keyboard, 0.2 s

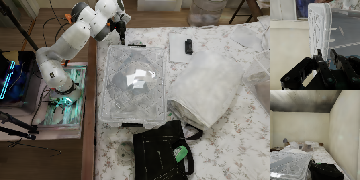R -86 937 830, 15 15 -98, -6 99 14, 26. Camera 1196, 0 89 45, 100 0 0

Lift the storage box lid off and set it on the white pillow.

> r3 s5 x1
